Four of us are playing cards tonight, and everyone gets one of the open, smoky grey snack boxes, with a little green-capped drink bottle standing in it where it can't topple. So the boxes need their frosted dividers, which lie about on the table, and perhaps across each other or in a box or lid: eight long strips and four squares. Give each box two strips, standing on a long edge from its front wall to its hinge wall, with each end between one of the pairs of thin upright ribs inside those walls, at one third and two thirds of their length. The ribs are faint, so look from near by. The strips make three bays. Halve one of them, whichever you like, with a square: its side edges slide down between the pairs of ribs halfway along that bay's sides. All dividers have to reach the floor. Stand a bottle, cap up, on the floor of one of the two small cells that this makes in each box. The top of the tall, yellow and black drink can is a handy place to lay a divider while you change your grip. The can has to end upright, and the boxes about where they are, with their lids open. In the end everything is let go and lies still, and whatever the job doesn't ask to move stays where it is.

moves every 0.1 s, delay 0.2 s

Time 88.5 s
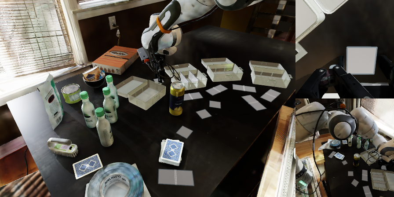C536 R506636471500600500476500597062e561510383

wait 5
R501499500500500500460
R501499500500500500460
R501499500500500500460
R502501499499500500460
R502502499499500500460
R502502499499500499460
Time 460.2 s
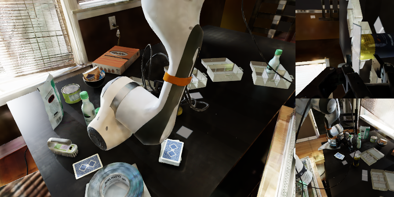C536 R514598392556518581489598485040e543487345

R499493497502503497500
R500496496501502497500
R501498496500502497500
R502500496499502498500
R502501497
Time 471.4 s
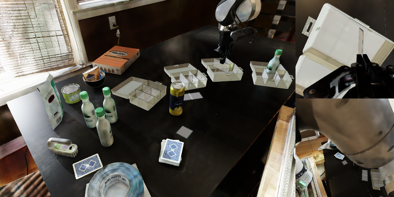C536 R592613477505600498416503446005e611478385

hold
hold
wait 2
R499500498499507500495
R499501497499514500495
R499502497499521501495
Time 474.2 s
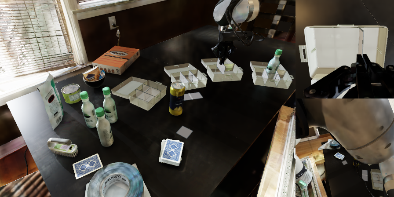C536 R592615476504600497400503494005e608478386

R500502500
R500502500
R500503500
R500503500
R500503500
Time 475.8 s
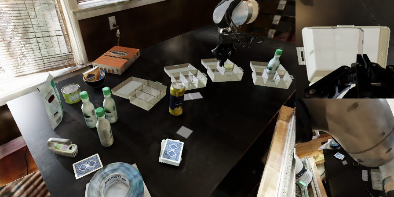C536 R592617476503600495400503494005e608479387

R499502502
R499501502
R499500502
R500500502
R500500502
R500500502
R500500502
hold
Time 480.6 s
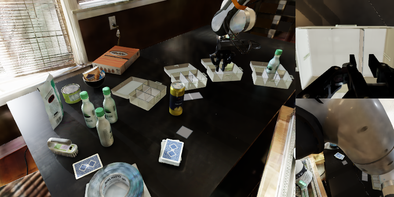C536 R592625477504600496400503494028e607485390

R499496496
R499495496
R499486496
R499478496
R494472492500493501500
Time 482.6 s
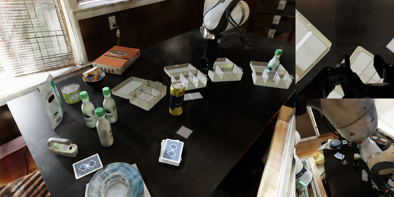C536 R567614453506600497437501423047e603469378

R470499476502470505506
R470499476502470505500
R469499476502470505505
R470498477502471505500
R478498484502479505500
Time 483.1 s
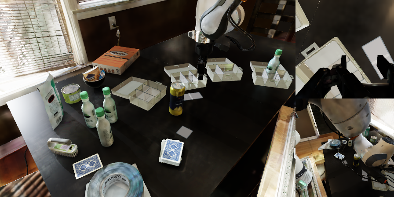C536 R556614442505600497468499405055e602468376

R480498487502481505500
R482498489503482505500
R481498490503482505500
R484498492502485505500
R485500494502487505506
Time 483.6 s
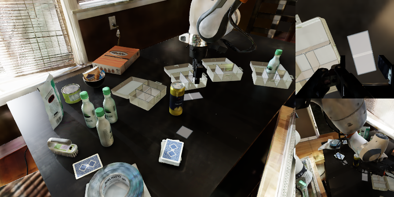C536 R549615435504600498494498400058e601467375

R487501496502488504506e499500499
R488503497502489504500
R488504497502489505500
R486505497502490505500
R486506497502490505500
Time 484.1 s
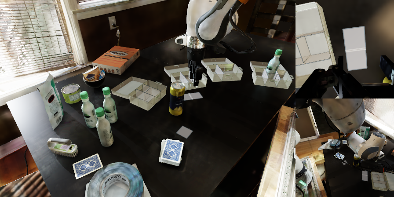C536 R546615431504600498508497400064e600466375

R486505498502491505500
R486505500502493505500
R487504501502495505500
R488504502502497505500
R489504503502498505500
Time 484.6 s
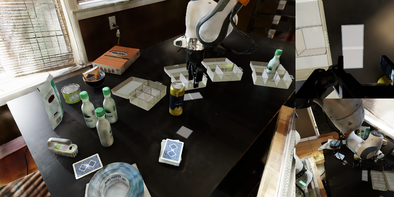C536 R545616429504600498516498401064e600466375

R489504503501498505500
R490504503501498505500
R491503502501498504500
R494503502501499503500
R497501501
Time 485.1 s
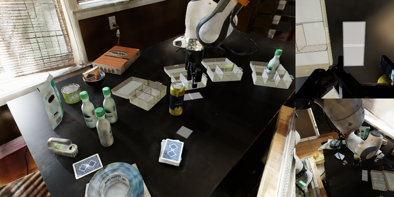C536 R543616430502600499518499402064e599467375

hold
hold
R502499501
R502499501
R502499501
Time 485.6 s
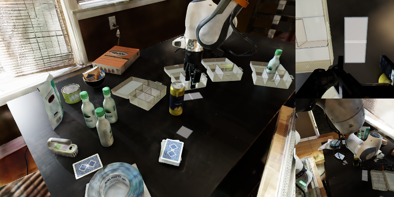C536 R541617430500600500519500402064e599468376

R502499501
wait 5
R502514500
R503526501
R504535501
R502534501
R498532501
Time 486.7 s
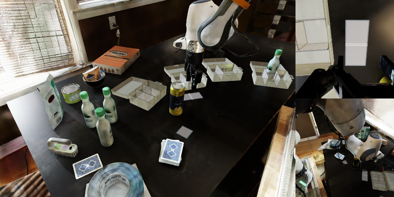C536 R543619430500600500520500402064e600469377

R494527504
R493524506
R493521506
R493519506
R494518506
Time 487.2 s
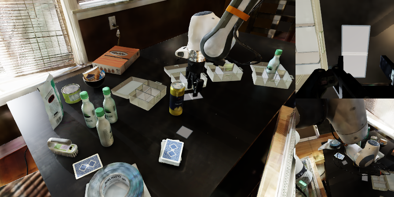C536 R544628429499600499521499402064e599474381

R494517506
R495515506
R495514506
R495513506
R495511506
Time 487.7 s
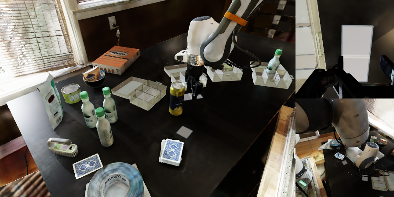C536 R544632429499600499521499402064e597477384

R495509506
R495507506
R496507506
R496506505
R497505503
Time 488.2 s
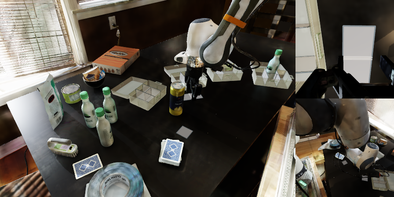C536 R544634430500600499520499402064e596478384

R499504501
R500504500
R501503499
R502503499
R502503498
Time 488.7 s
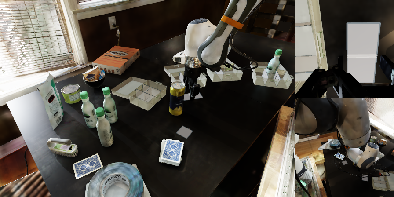C536 R542634431500600501519501402064e595479385

R502503498
R502503498
R502503498
R502503498
R502503498
R502503498499499500460
R502503498499499500460
R502504497499499500460
R503505493498499500460
R504505493498499500460
R504506493498499500469
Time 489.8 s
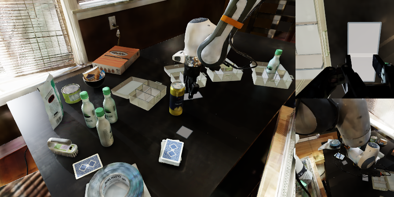C536 R542634432500600502519502402036e595479385

R504507493498499499479
R505506493498500499489
R505505493
R505505494
R505505494
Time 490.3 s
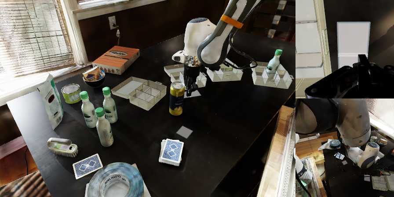C536 R542634432500600502519502402000e595478384

R505505494
R505505494
R505505494
R505505494
R505498494
R505490494
R503470491498506500500
R500449488498513500500
R497429483498519499500
R498415477498522498500
R504430476498516497500
R506430471498516496500
R507431468498518496500
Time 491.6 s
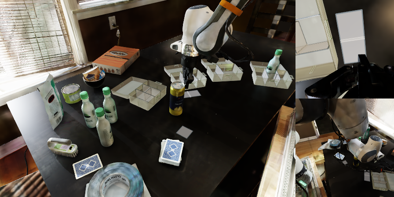C536 R537620432497600501502501400000e597471378

R502427464497521497500
R499423461498522497500
R495436455498521496500
R494451450499520496500
R494467449499517496500
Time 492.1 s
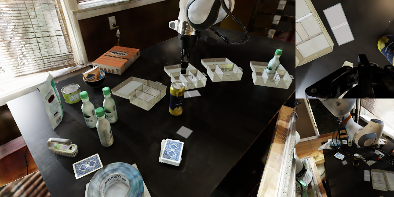C536 R531597426497600501479500402000e597458363

R492484448498516496500
R491496449498516496500
R491502451498515497500
R495503460498512497500
R499506469499510498500
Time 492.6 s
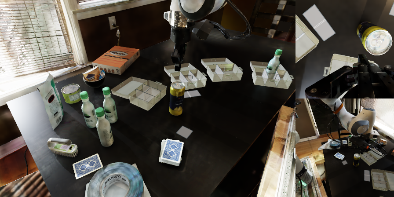C536 R522589413498600501459500409000e595452351

R502509477499509498500
R503511481500508498500
R503513484500506499500
R503512487501505499500
R504511488501504499500
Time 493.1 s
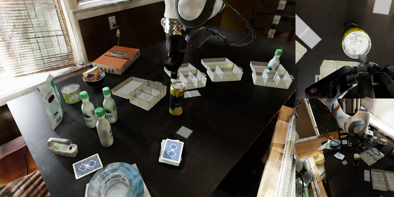C536 R519592404499600499448499415000e593453351

R505509489501504498500
R505508490501504498500
R505507490501503499500
R505505491
R507503493
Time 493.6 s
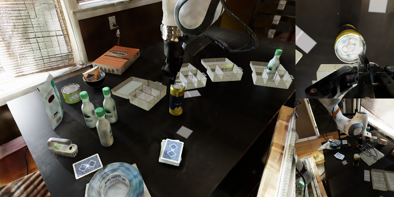C536 R517597402499600499443499418000e591454354

R508501494
R509499494
R509498494
R509498494
R508497495
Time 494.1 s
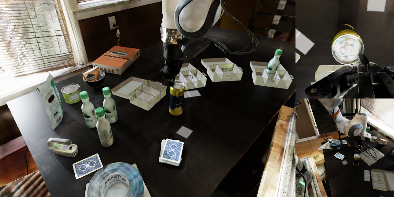C536 R516598401499600499442498419000e591455355

R507496496
R506495498
R503496499
R501497500
hold
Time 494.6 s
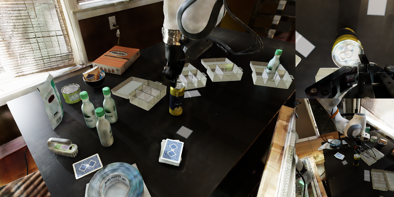C536 R518598400500600500442500419000e591454353

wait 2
R499501499
R499501499
R499501499
R499501499
R499501499
R499501499
R499501499
R506497509499495500500
R513493519499489500500
R521493532499483500500
